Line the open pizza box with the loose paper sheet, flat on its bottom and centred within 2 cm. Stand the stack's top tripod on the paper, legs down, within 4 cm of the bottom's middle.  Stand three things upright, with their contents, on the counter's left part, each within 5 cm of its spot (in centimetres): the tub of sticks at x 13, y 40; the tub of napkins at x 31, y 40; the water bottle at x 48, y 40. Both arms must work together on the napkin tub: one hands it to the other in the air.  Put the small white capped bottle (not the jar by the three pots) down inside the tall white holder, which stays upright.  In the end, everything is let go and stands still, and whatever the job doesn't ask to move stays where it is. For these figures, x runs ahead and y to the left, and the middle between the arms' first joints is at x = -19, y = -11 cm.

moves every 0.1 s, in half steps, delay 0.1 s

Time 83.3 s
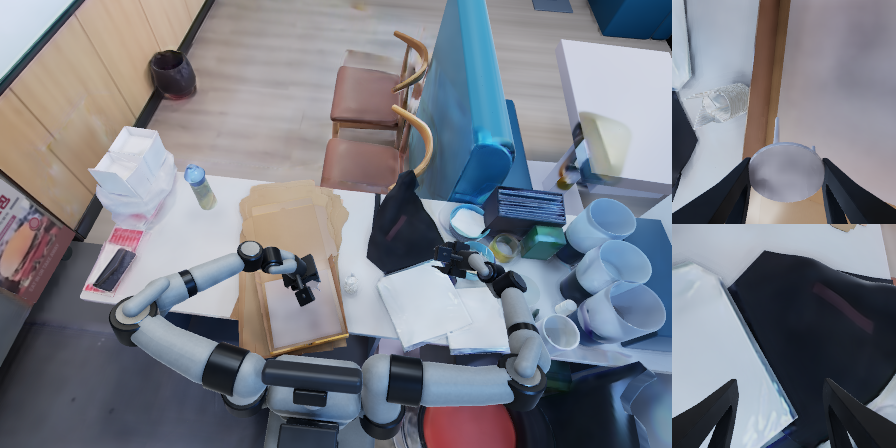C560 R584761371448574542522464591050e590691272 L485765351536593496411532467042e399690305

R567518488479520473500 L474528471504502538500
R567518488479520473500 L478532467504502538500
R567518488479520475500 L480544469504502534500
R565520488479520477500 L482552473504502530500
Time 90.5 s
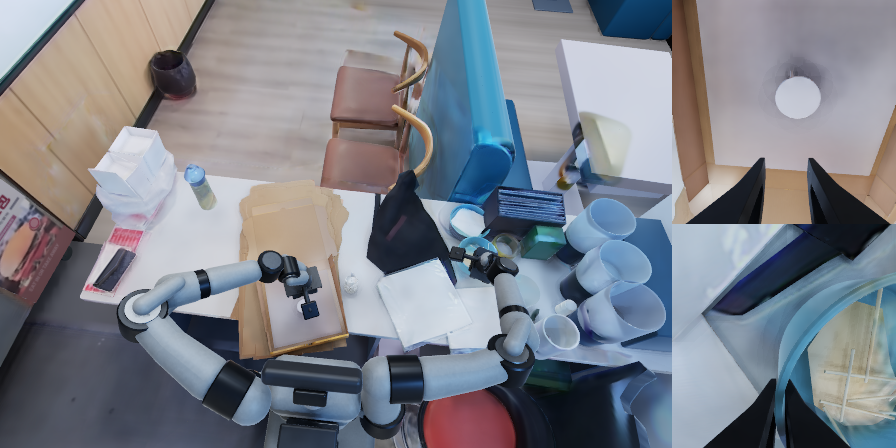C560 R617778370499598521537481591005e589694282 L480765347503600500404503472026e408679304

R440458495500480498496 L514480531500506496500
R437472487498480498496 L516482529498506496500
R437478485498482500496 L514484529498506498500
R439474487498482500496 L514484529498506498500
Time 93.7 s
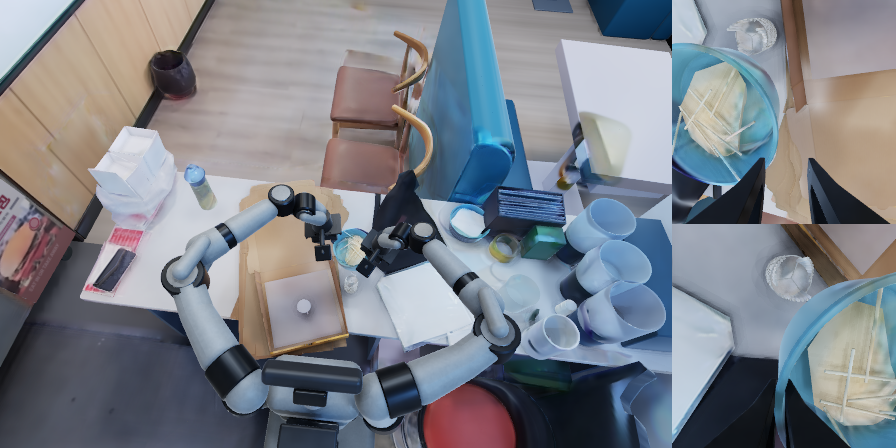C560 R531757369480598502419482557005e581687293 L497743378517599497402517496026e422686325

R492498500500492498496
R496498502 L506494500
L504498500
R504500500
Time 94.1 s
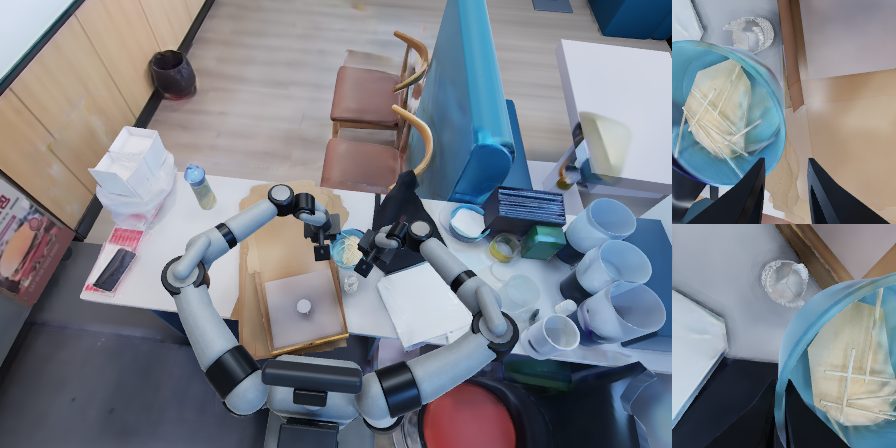C560 R529757370480598502418482554005e581687294 L497744378517599497402517496026e422685325

R504500500
R504500500
hold
hold
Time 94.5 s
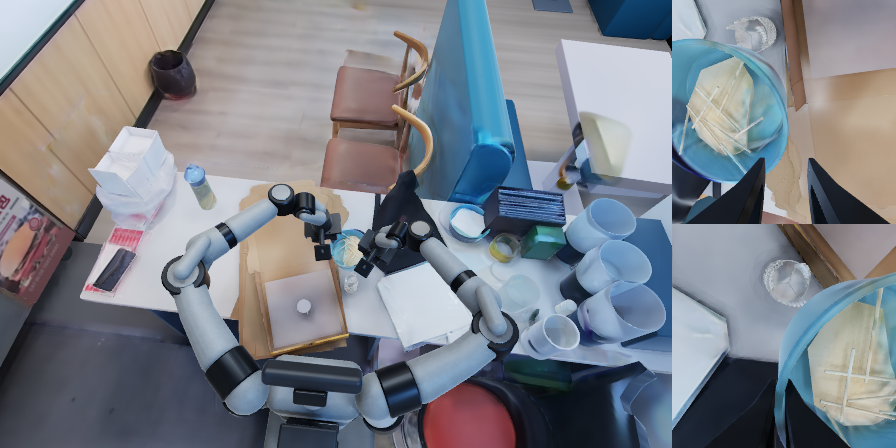C560 R530757369480598502418483554005e581687294 L498743378517598498402517496026e422685325

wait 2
L504520500500500500495
L506540500502500500495
L504534500
L504534498
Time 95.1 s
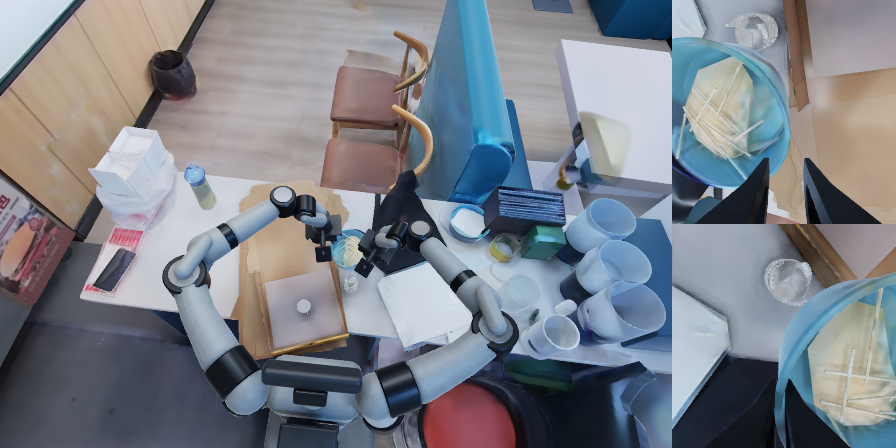C560 R530757369481598502417483554005e581687294 L498748378517598498402517496021e422686326

L506532500
L506534498
L504526496
L504520498
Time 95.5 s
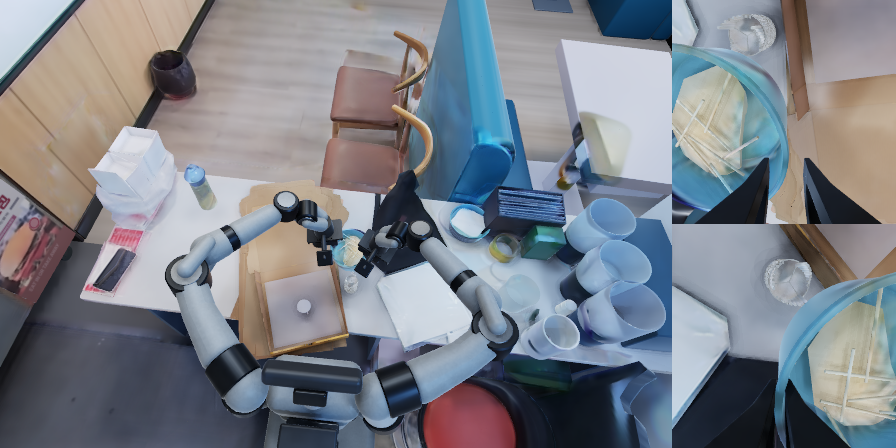C560 R530757369481598502417483554005e581687294 L499752378518598498402518496021e423688327

L504518500
L504522498
L502522498
L504522498
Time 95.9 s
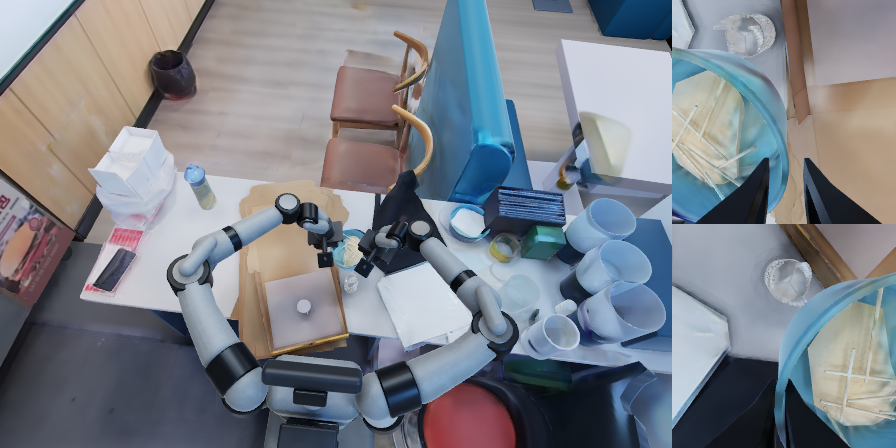C560 R530757369481598502417483554005e581687294 L499755378518598499402518496021e423689328

L504522498
L504518498
L502510498
L502506498
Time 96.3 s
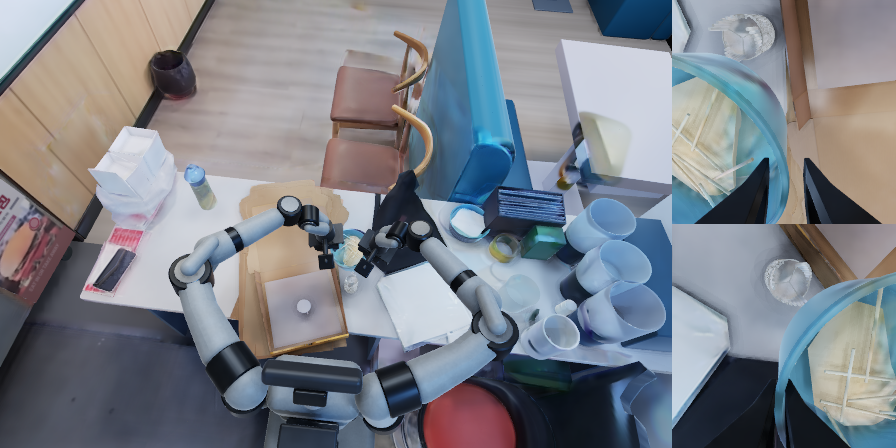C560 R530757369481598502417483554005e581687294 L500757378518598498402518496021e423690328

L500506498
L500504498
L500504500
L500504500
hold
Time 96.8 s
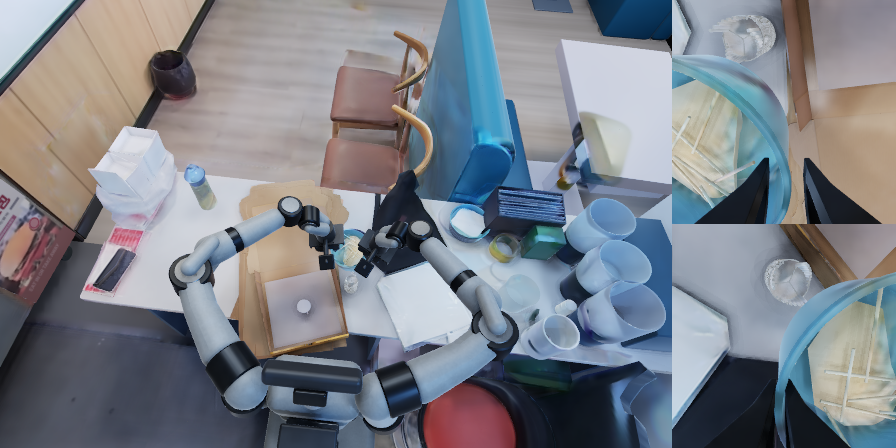C560 R530757369481598502417483554005e581687294 L500758378518598498402517496021e423690328

hold
hold
L500500500500498500480
L500500500500500500480
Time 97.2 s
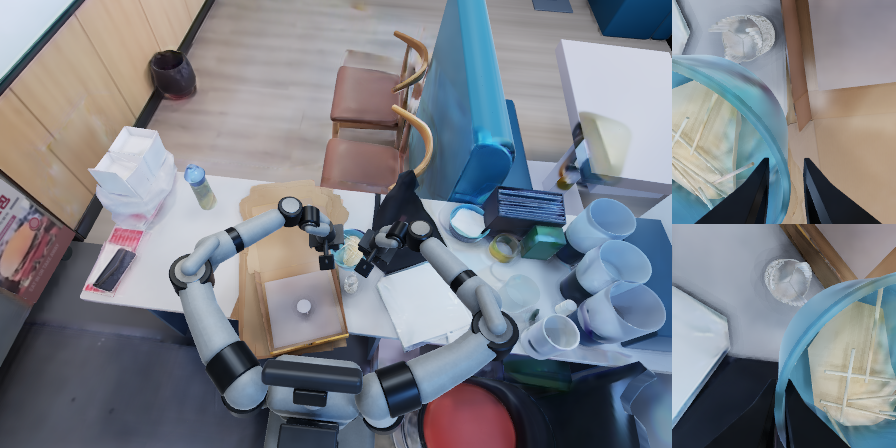C560 R530757369481598502417483554005e581687294 L500758378518598499402517495008e423690328

L498500500500500500493
hold
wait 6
R500500500500500500516
R500500500500500500516
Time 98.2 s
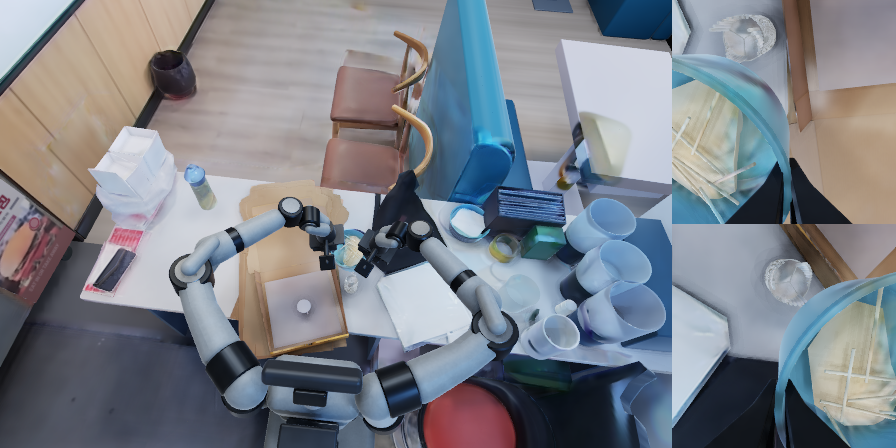C560 R530757369481598502417483554006e581687294 L500758378518598499402518495003e423690328

R500500500500500500513
hold
hold
hold
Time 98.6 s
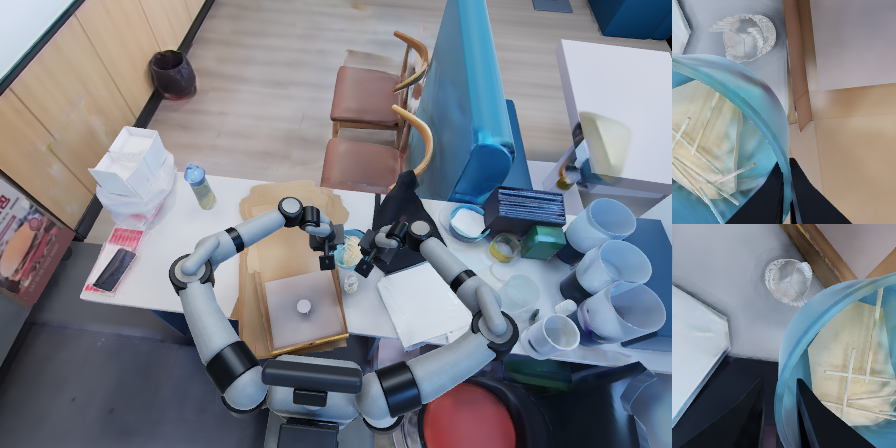C560 R530757370481598502417483554019e581687294 L500758378518598499402518495003e423690328

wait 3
R502490500
R504478498
R506466496
R506458496
R512452497500504500500 L486502497500494500498
R518450499 L472502494500488500498
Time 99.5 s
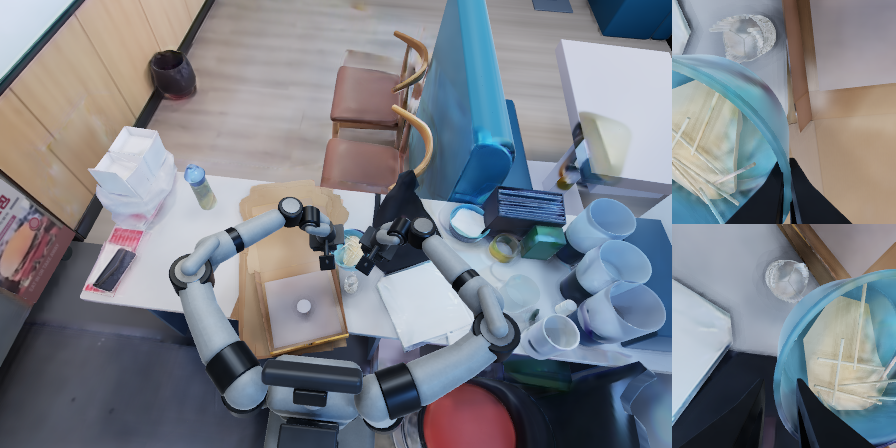C560 R530750369481598501417483554019e581685292 L500759377517598498402517495003e421690327

R532464506502512498500 L450504493500476498498
R545482512502520496500 L438498493502468498498
R551500513502526496500 L429498492502464500498
R553510513500528496500 L429498492500464498498
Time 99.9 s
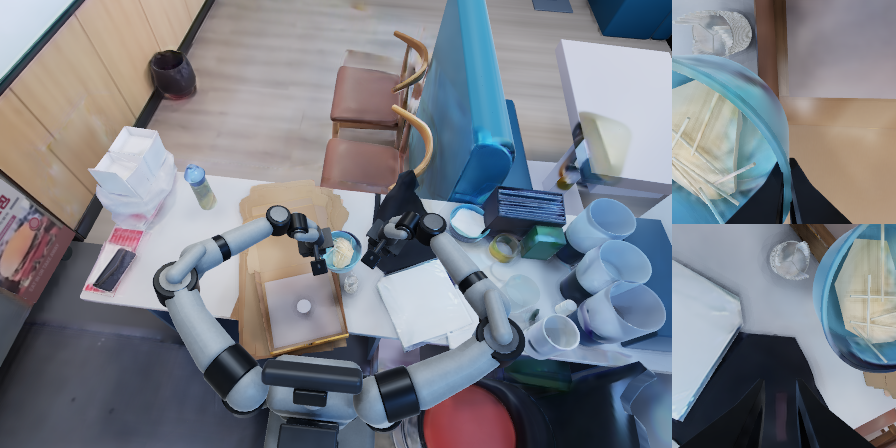C560 R537745371483598505423484562019e581683289 L488761375517599501404516476003e415687320

R551514515500528496500 L431498492502462498498
R551514517502528496500 L429500492502460498498
R551514519504526496500 L429498490502462498498
R553516517504526496500 L429496492502460498498
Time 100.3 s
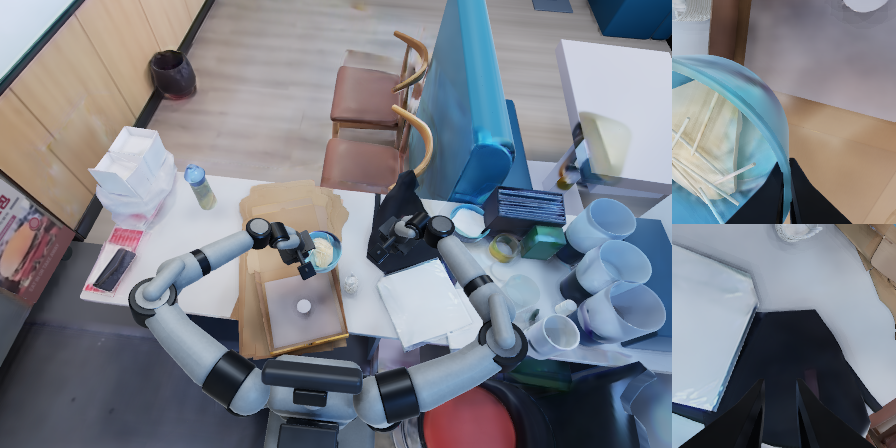C560 R547747374487599508435485575019e582683287 L474762372516599505414517452003e407684309

R553516519504528496500 L431498492502460500498
R553518517502528494500 L433500490502460500498
R553516517502528494500 L435498492502460498498
R551516517502528496500 L435498492502460498498
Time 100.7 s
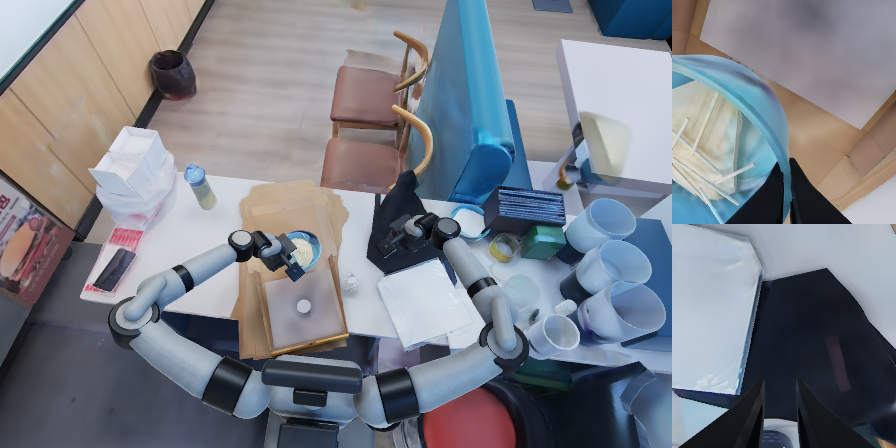C560 R556749378492599512450486585019e582684287 L460764369514599509430516430003e402682299

R551518515504528496500 L436498494502460500498
R553520515504528496500 L437500489502460500498
R551520515502528496500 L439498491504460498498
R553518517502528494500 L437500491504458498498
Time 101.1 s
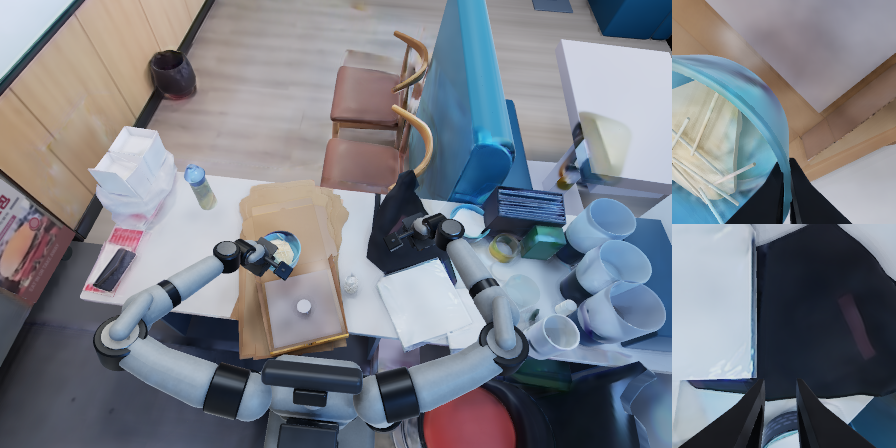C560 R566752382497599515467485593019e582684287 L447765367510599512452516414003e399681290

R551518517502528494500 L437500491502458500498
R545520518502526496500 L439500489502460500498
R545520516502526496500 L439498491502462500498
R547520515502526494500 L437500491502460500498
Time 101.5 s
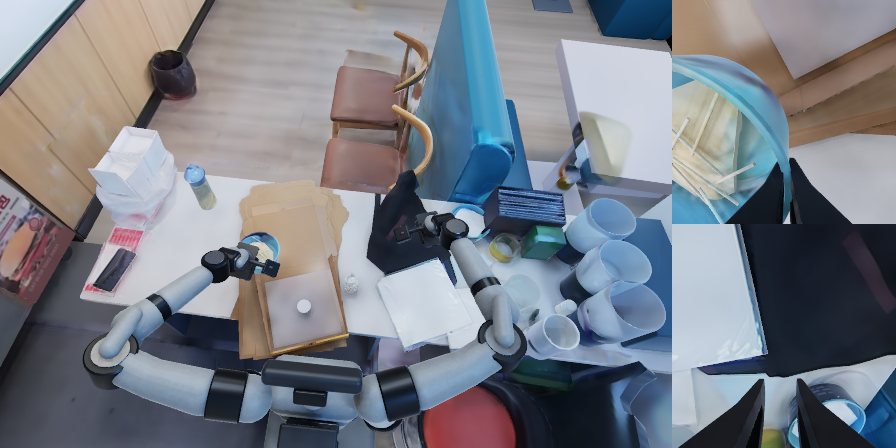C560 R576754385503599516485485598019e582685289 L435766365506599515478516404003e397682282

R547520517502526494500 L435502492502460500498
R547522517502526496500 L437502489502460498498
R545520518504526496500 L437502489502460498498
R545518520504526494500 L431502490502460500498
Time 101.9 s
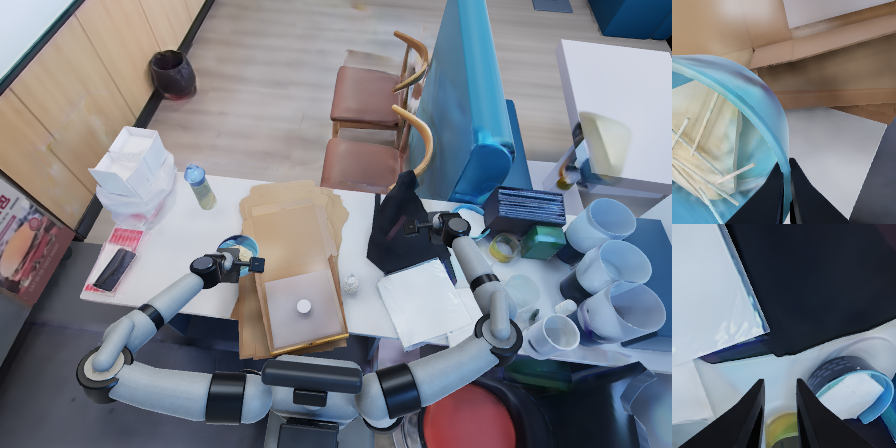C560 R586758388510598516504484599019e582687292 L423767362502599516505516401003e396682277

R543516520502524494500 L427502490502460502498
R545516522502524496500 L423502490502458502498
R545514520504524496500 L425504490502458500498
R545516520504522494500 L425506488500460500498
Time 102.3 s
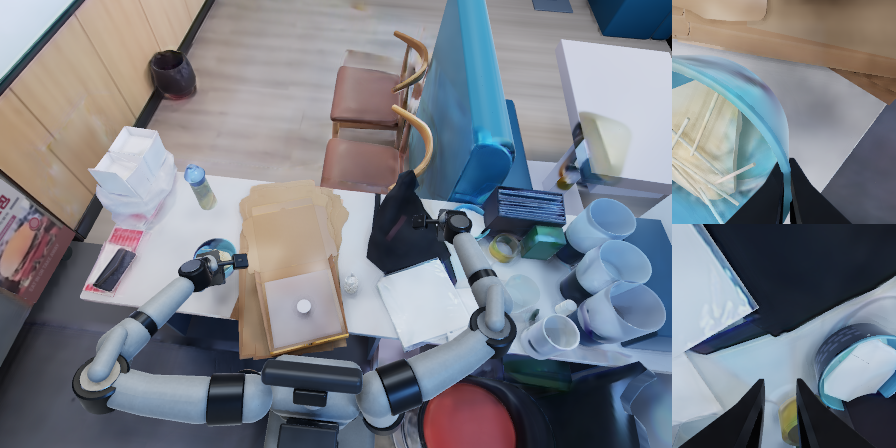C560 R595760392515598515521482596019e581690297 L409768360497599517532517407003e396683273

R543518520502520496500 L423508486500460500498
R543516522502518496500 L423508486500460500498
R545518520502514496500 L423510486500462500498
R543520518502512498500 L425510490502464502498
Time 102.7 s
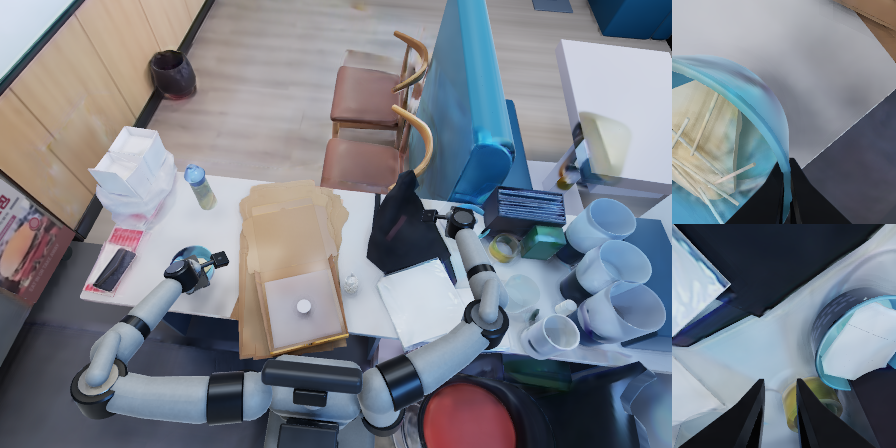C560 R605763395520597514532480592019e580693302 L395771356494599514555515418003e395684272

R543524516502508498500 L433524490502468502498
R543524518500506498500 L439536489500472500498
R537522518 L459548490498482500498
R527520515 L480548497500492502498
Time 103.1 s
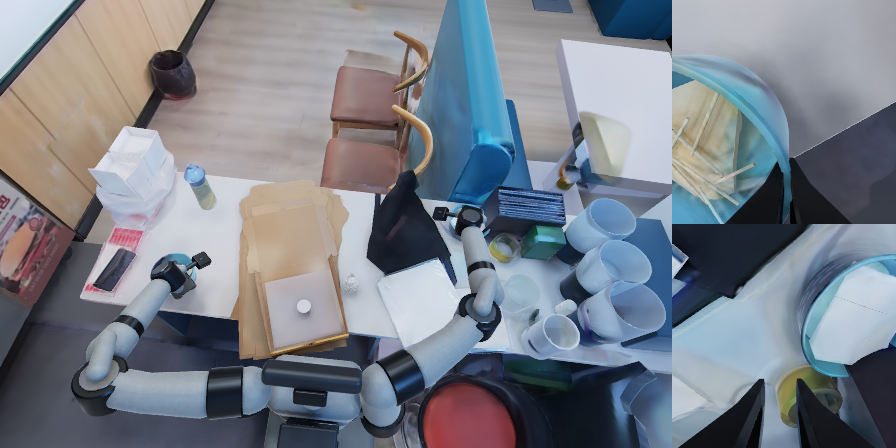C560 R614766399522597514538478590019e578698307 L383777354490599512570516430003e395685274

R521520509 L496544502
R510514505 L498526502
R508510504 L496520502
R508508506 L498520504
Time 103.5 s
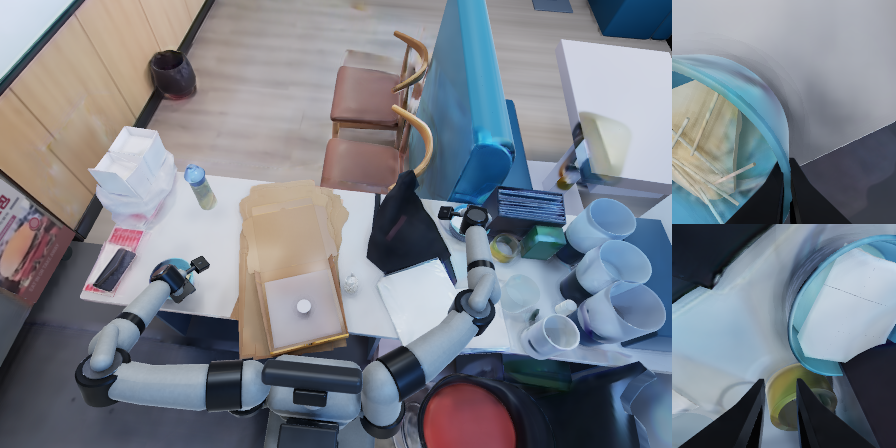C560 R618768400522597514538479590019e577700310 L382783354489599513570517431003e394686278

R510510503 L500522502
R508510502 L500518502
R506508502 L498516502
R504506504 L498514502
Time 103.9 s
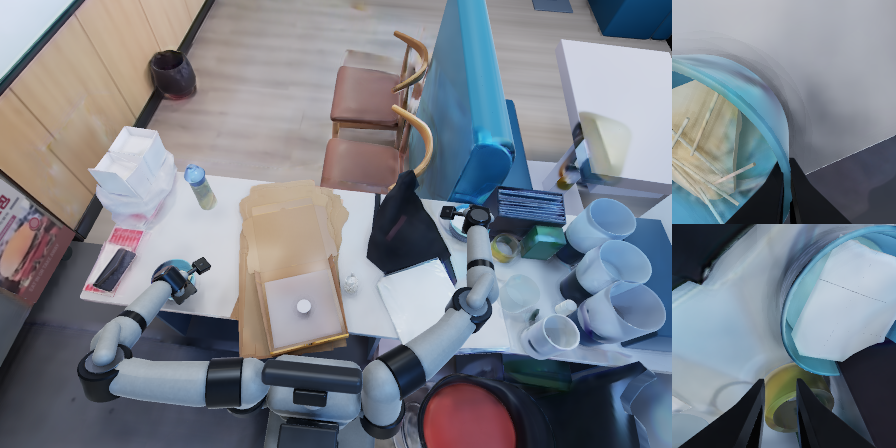C560 R620769401522597514538478590019e577702312 L383786355489599513570517430003e394687279

R504508502 L498514500
R504508502 L500514502
R504508502 L498512502
R502504500 L500508502
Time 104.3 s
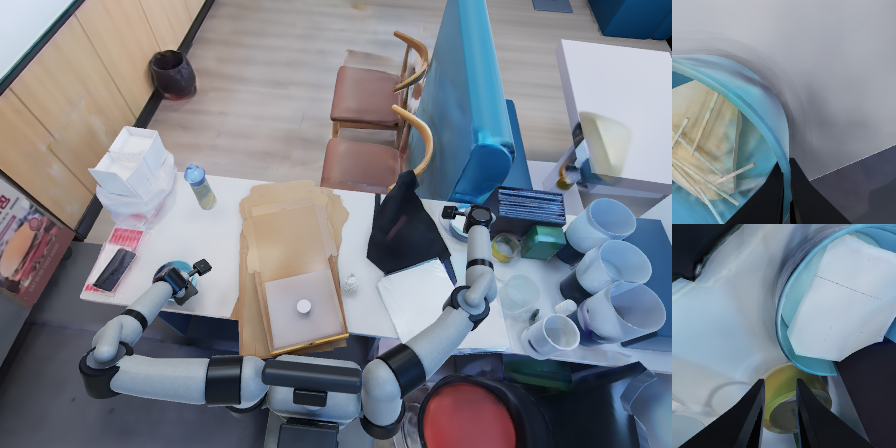C560 R622770402522597514538478590019e576703313 L383789354489599513570517430003e394687281

R498504498
R496502500
R496502498
R496502498
R498502500
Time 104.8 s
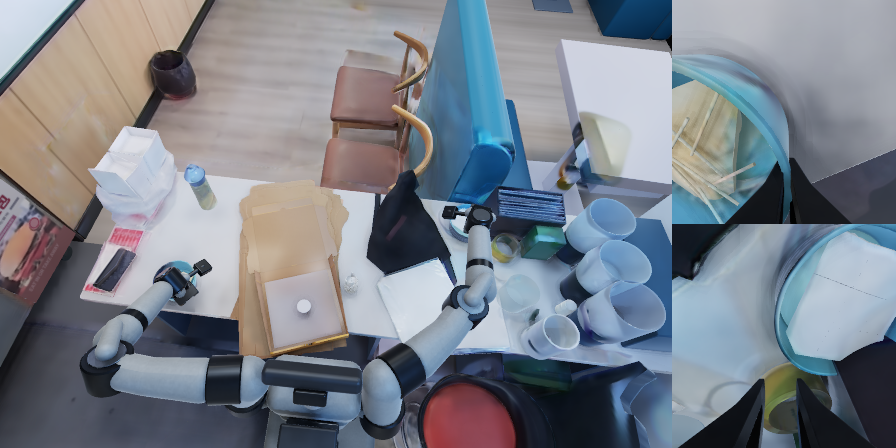C560 R622770402522597514538479590019e575703314 L382789355489599513570517431003e394687281

hold
R490518507502510502500 L500500500500500500518
R483536513502520506500 L500500500500500500518
R475550519505526510500 L500478498500500500514
R475550521505526510500 L502454496
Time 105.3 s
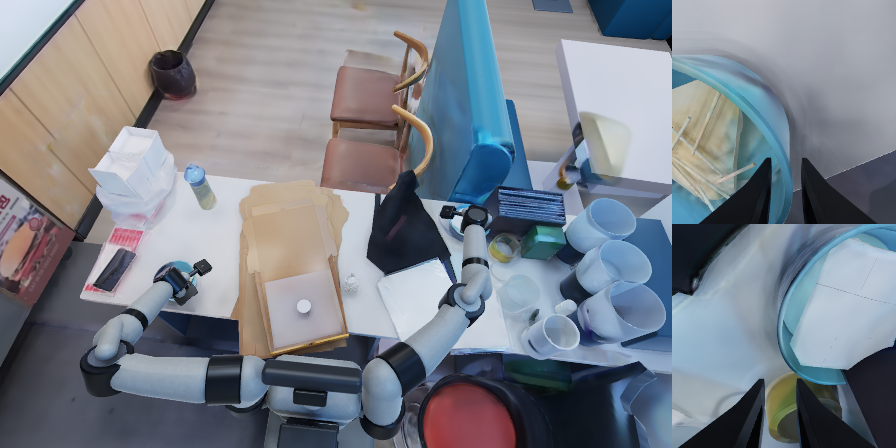C560 R619776403520597512547480586019e573706316 L383789355490599513570517430019e394687280

R483546519504520508500 L504440498
R491540515504512504500 L500444498
R497534510502508502500 L500456498
R502518506502506500500 L500474498
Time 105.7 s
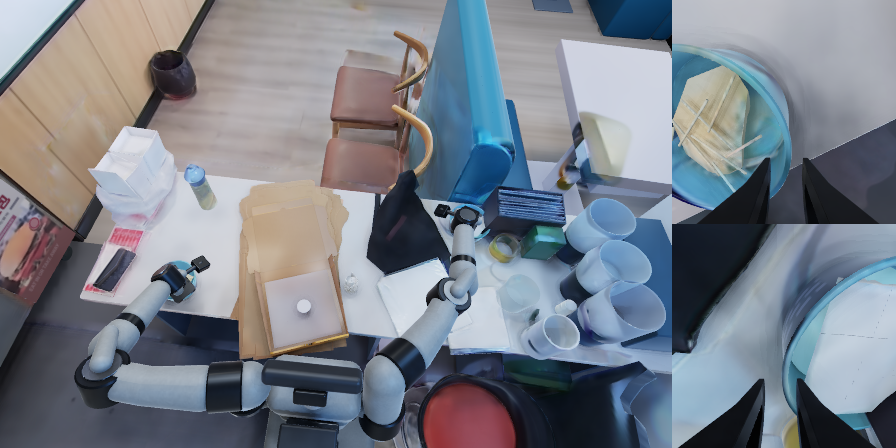C560 R617783406517598512557481580019e569711321 L383780354490599513570516430019e394685276

R502516504 L500478498
R502516504 L502476498
R506518502 L500474498
R504516504 L500480498
